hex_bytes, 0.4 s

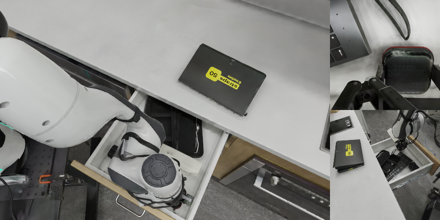R 23 786 63, 11 99 -6, 87 -13 -47, 68. Camera 658, -1 90 44, 100 1 0

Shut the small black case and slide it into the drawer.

7FF7FA80680A7F4801071
